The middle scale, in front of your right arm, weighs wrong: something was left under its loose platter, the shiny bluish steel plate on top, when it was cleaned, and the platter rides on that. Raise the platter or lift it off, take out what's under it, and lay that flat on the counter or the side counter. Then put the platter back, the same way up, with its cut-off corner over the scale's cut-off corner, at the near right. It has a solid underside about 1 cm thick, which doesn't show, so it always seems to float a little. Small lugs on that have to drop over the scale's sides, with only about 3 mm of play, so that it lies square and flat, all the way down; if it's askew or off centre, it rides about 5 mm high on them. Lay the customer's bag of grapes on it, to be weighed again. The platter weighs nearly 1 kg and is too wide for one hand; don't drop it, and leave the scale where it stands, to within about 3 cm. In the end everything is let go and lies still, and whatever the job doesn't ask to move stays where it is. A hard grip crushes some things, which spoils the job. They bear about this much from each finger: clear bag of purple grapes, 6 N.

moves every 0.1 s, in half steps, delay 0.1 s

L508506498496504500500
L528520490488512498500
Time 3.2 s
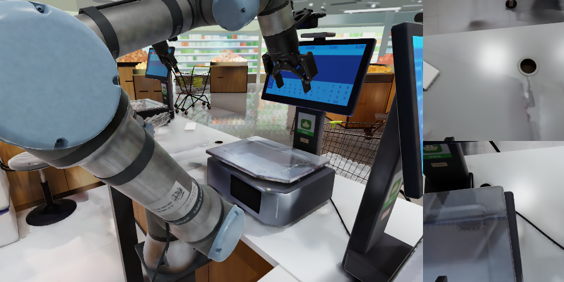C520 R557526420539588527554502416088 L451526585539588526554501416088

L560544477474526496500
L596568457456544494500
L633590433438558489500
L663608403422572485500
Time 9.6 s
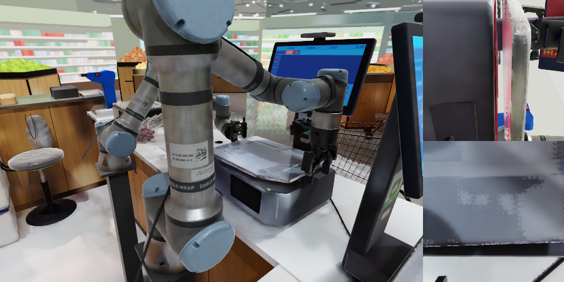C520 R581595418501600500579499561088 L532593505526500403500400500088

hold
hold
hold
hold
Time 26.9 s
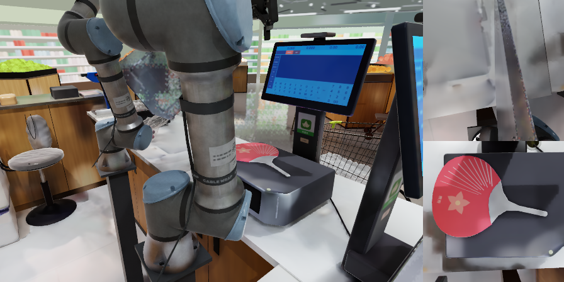C520 R535495452510599507559500419088 L438485560509599495550491414024

L460468492520482502490
L480482498512490500490
L492490500506496500490
L498494502
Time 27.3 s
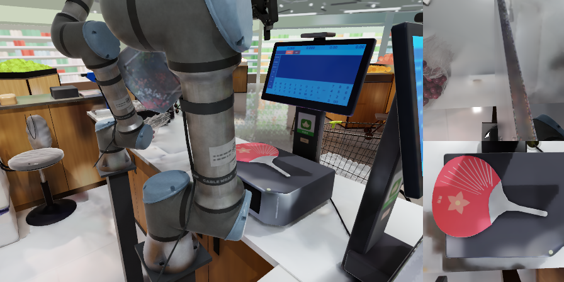C520 R535495452510599507559500419088 L432481558508600506558501418024

L500496504
L502496504
L502498504
hold
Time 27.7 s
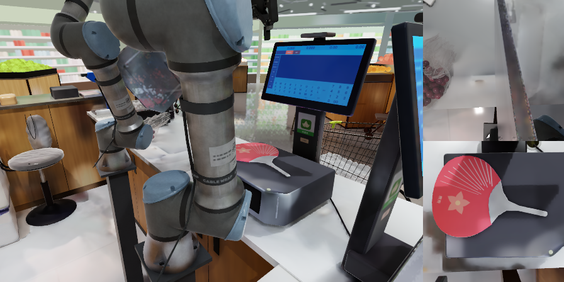C520 R535495452510599507559500419088 L432480558508599507558502419024

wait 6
R502504502
R506512506500496500500
R512528512498488500500
R520546520498480500500
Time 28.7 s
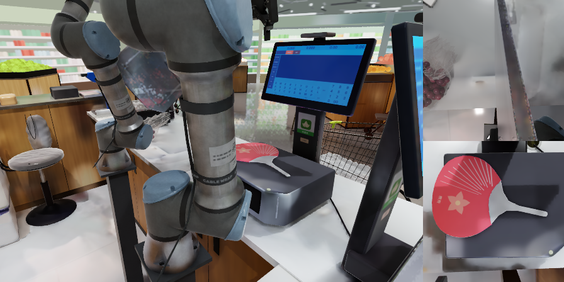C520 R535495453510599507559500419088 L432480558508599507558502419024

R528568528496470500500
R536590532494462500500
R544610536492454500500
R550628536492448500500
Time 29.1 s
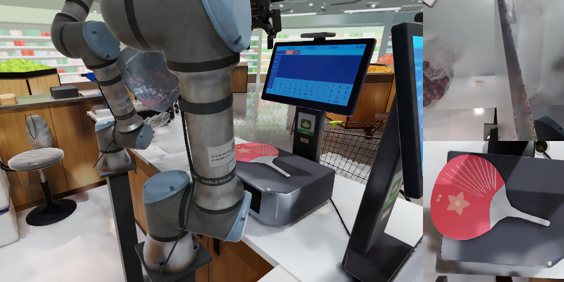C520 R538503456509599507568499426088 L432480558508599507558501419024

R554646532492442500500
R556662526490436500500
R558676519490432502500
R558688509490430502500
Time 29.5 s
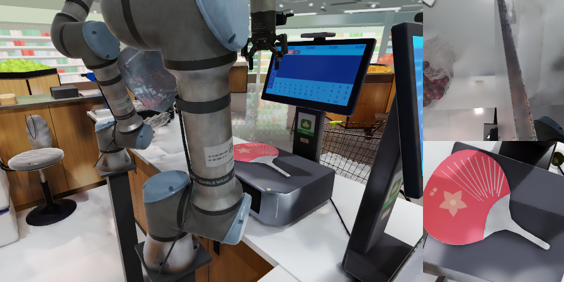C520 R544519460508600505583496444088 L432480558508599507558501419024

R554696496492428502500
R552702484492426504500
R546704472492424504500
R540702462492426504500
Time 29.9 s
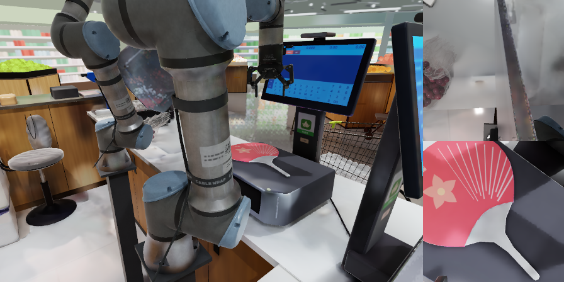C520 R551542460506600503596496472088 L432480558508599507558501419024

R532698452494426504500
R524690444494430504500
R517678438496434504500
R511664436496438504500
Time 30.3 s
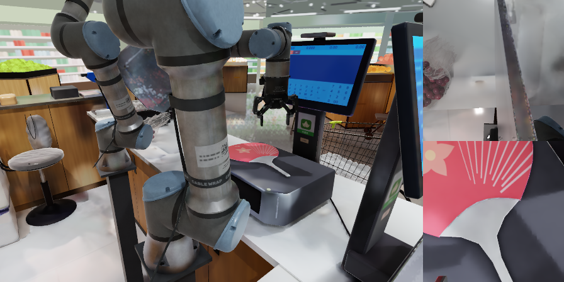C520 R555563456503600501600497499088 L432480558508599507558501419024

R505648436496444504500
R501630440498450504500
R498610446498458504500
R496586454498466504500
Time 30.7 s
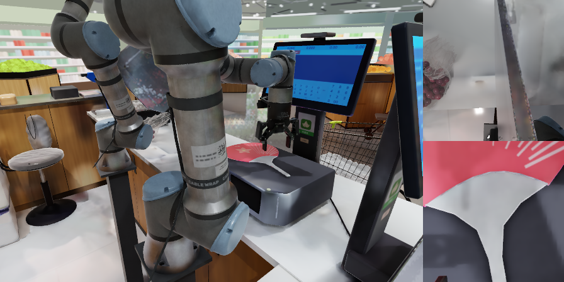C520 R556584448501600500596499526088 L432480558508599507558501419024

R496562466500476502500
R498540478500484502500
R498524486500490500500
R500512492
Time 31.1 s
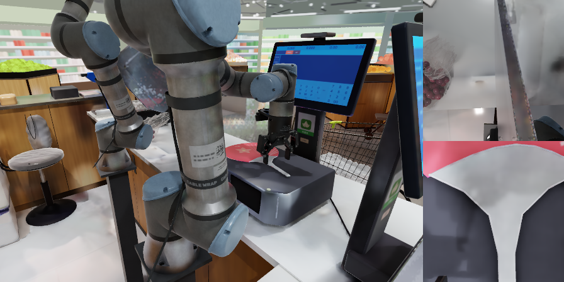C520 R556593443500600500593500537088 L432480558508599507558501419024

R500506496
hold
hold
hold
